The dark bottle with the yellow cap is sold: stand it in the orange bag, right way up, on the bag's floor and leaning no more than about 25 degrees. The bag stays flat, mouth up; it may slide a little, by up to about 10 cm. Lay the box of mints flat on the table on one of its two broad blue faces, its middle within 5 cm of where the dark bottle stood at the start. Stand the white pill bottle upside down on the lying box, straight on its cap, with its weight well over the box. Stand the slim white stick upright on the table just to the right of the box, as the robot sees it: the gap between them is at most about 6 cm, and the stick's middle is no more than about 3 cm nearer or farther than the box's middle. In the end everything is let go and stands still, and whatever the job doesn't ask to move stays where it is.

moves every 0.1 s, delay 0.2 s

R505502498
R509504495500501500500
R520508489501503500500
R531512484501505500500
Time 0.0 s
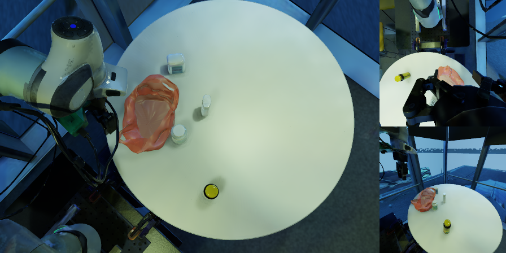C577 R438720302489596475427509568088e400625212

R540516479502506500500
R544519477502506500500
R544520476502506500500
R543520477502505499500
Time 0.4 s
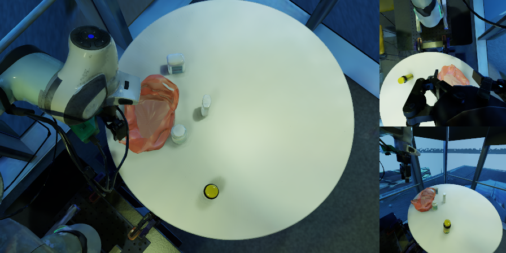C577 R446723298487596476431509572088e400624212

R543520477502505499500
R542519478502505499500
R542519478502505500500
R543519478502505500500
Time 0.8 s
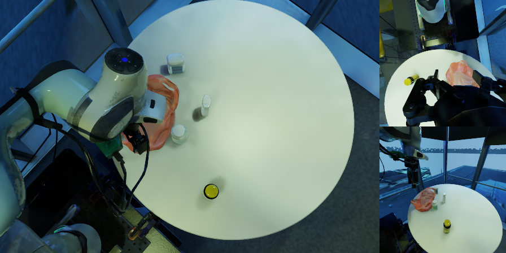C577 R460729291485597478437508578088e403624214

R543519477502505500500
R543520477502505500500
R543520478502505499500
R543519478502505499500
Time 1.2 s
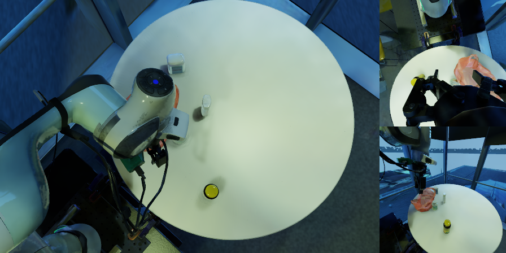C577 R472734284483597481443506582088e407624216

R543519478502505499500
R544519478502505500500
R545518478502505500500
R546517479502505500500
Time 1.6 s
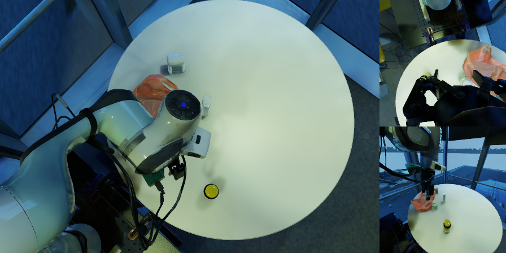C577 R483739279483597484448505586088e411624218

R547517480501505500500
R548517481501505500500
R548519481501505499500
R548520481501505499500
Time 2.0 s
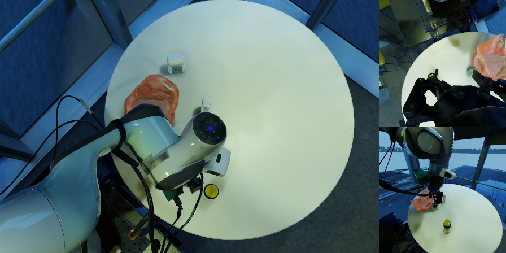C577 R494744272481597487455503589088e418625221

R546523481501505500500
R545525482501506500500
R541528484502506500500
R536529487502505500500
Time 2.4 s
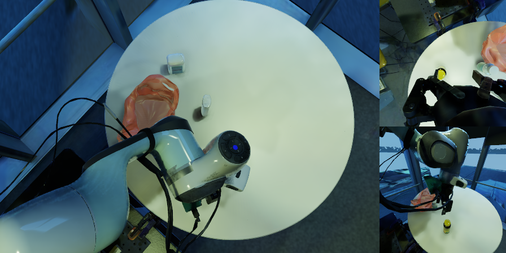C577 R506750266481598489461503592088e426626225

R528525492502504501500
R521523495502503501500
R516520498502502500500
R513517499503502500500
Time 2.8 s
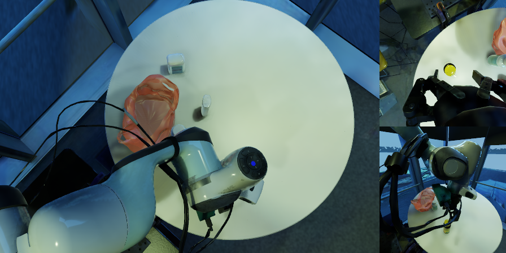C577 R515758261480598490466503594088e434629228

R510515499503502500500
R509512499503502500500
R509509499
R508508500
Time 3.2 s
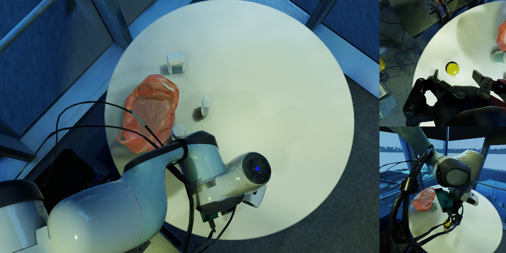C577 R517764260480598491469502595088e438631230

R507508501
R506509501
R505508501502501500500
R505505501
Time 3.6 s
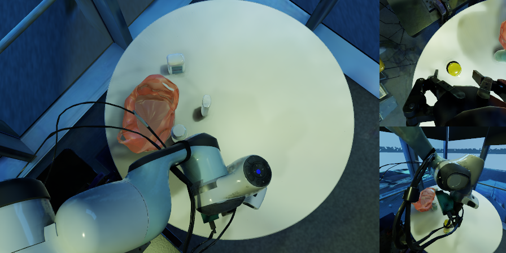C577 R518766259480598492470502595088e440632231

R505503501
R505501501
R506500501
R506499501
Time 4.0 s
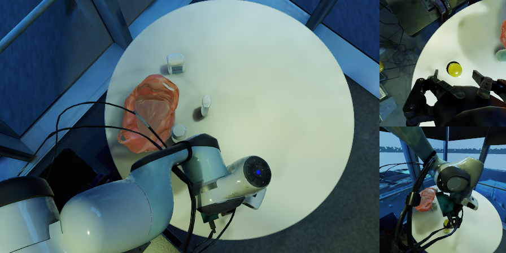C577 R518768259479598492471502596088e441632232

R505500500
R503500500
hold
hold
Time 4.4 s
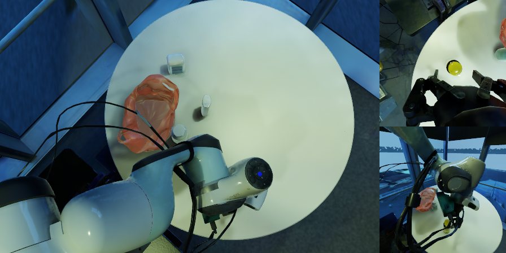C577 R519768260480598493471500596088e441632232

hold
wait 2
R499505502500500500493
R498510503500499500493
R496521504500499500494
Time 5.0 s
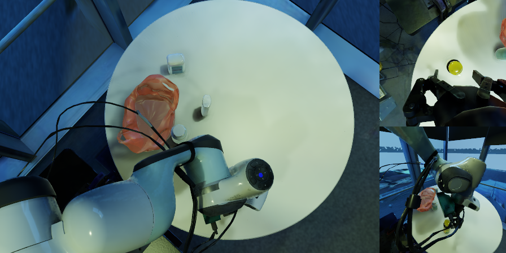C577 R519768259480598494471500596087e442633232

R494527504
R492529504
R492522503
R492518502
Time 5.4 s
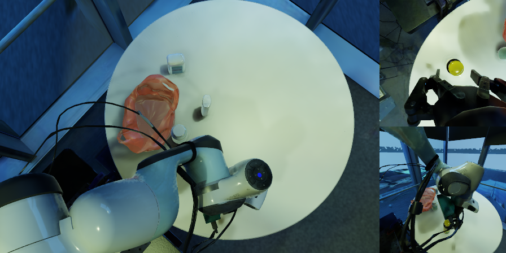C577 R520773260480598494470500596081e444634233

R492514502
R492513501
R492512501
R492510501
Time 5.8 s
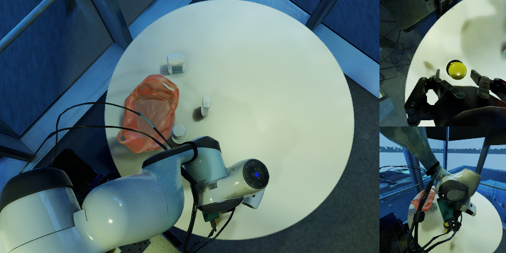C577 R519778260480598493470500595081e447636236

R492509501
R492509501
R492509501
R492507501
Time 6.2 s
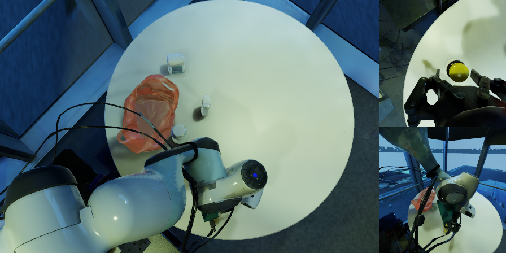C577 R519781260480598493470500595081e449637237

R492506501
R492503501
R492502501
R493501501
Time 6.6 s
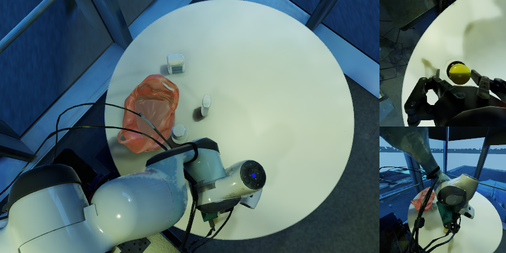C577 R519784260480598493470500595081e450638237

R493500501
R493500501500500500460
R493500501500500500460
R493500501500500499460
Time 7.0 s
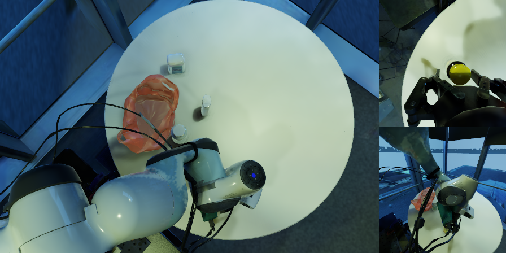C577 R518784260480598493470500595080e450638237

R495499500500500499460
R496498500500501499460
R497496500500501500460
R498496500500501500460
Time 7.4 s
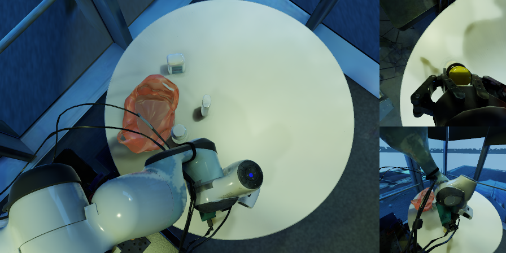C577 R517785260480598493470500595050e449638237

R499496500500501500460
R500497501
R500497501
hold
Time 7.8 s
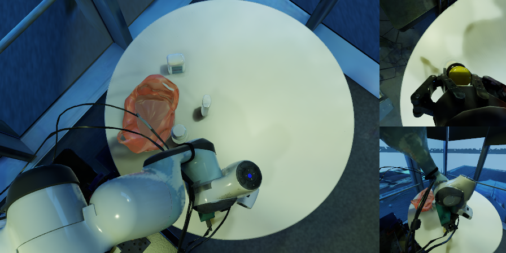C577 R517784260480598494470500595050e449638237

hold
hold
hold
hold
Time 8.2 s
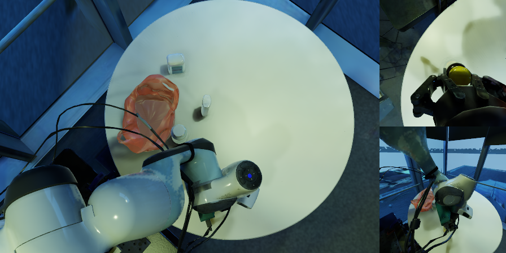C577 R517784261480598494470500595050e449637237

hold
R499495499
R499489499
R497477503
R495466506
R489461514500501500490
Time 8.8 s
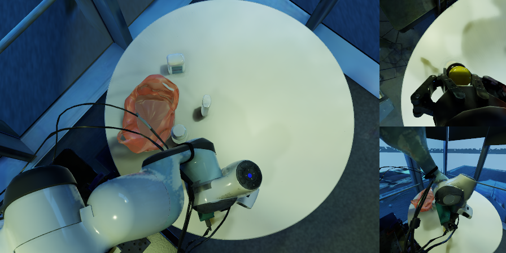C577 R516782261480598494471500596050e447636236

R484459520
R479463525499502499490
R475468527499503499490
R473472528499503499490
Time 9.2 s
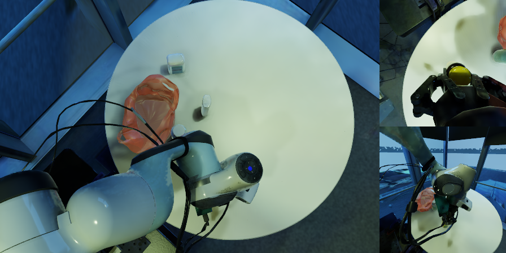C577 R514773266479598495472499596050e442633234

R473475528499503499490
R473477529499503500490
R473478530499503500490
R473479532499504500490
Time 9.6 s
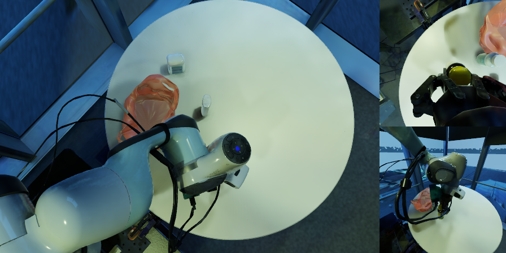C577 R505763277480598495476500597050e433629232

R473481533500504500490
R472483534500504500490
R472484534500504500490
R472487534500504500490
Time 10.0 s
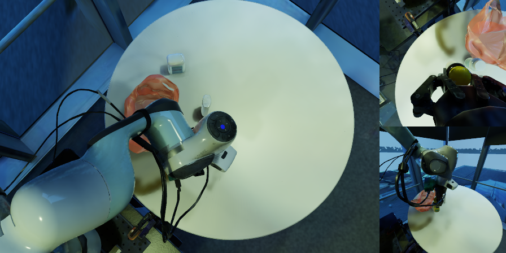C577 R496758287479598495479500598050e428628231

R472488535500504500490
R472490535500504500490
R473492536500504500490
R473494537500504500490
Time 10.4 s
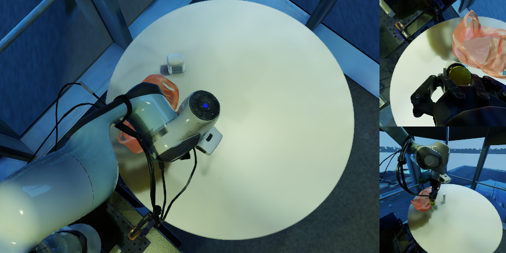C577 R488755297479598496482500598050e425627232

R474496538500504500490
R476500540500505500490
R477503542500505500490
R480511542501505499490
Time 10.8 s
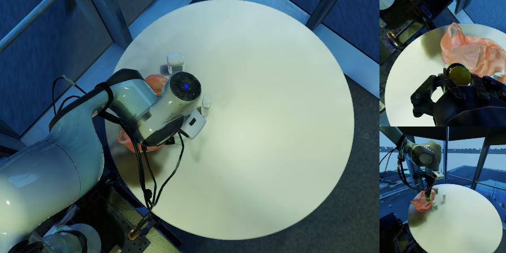C577 R477753307479598496486501599050e423627233

R483520542501504499490
R488532538501504499490
R491541534501504500490
R497549528501504500490
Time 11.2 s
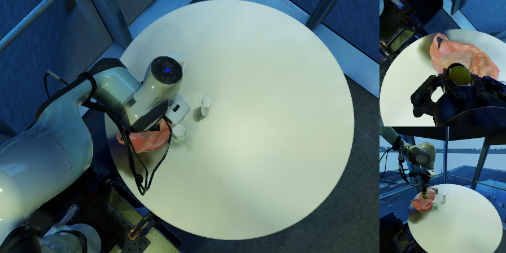C577 R468755316480598497490501599050e422627236

R501552522500504500490
R505541517500504500490
R507537514501503500490
R508532513
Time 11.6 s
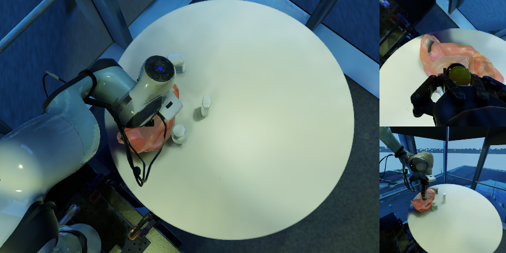C577 R464766321480598498493501600050e426630243

R508529513
R507525512
R506522511
R506520511501501500490
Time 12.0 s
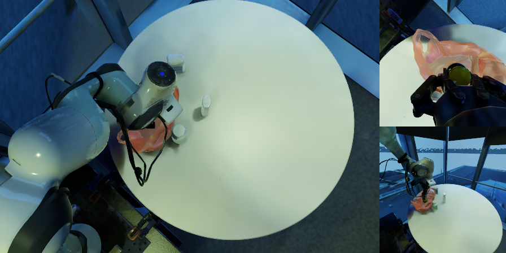C577 R464775322480598498495501600050e429633247

R506518511
R507517511
R507515511
R507515511
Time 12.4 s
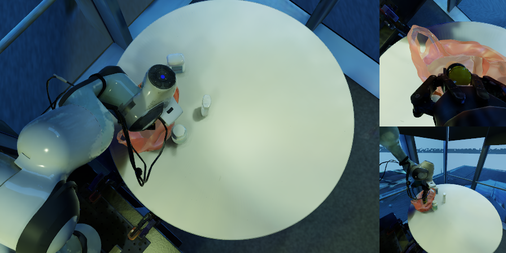C577 R464779322479598498496502600050e431635250

R507515511
R506513511
R506511511
R506509511
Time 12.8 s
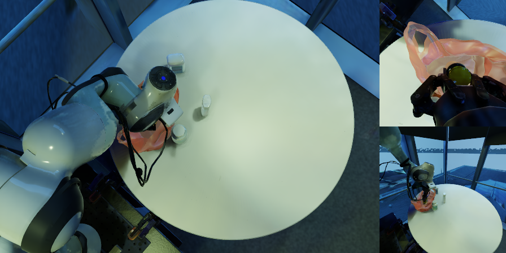C577 R464781322479598498497502600050e432636251

R506508511
R506507511
R505507509
R504506506
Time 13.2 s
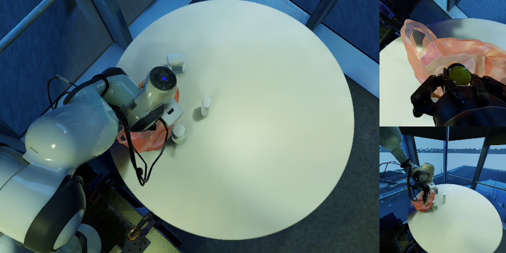C577 R465782323480598498497501600050e433636252

R502504503
hold
hold
hold
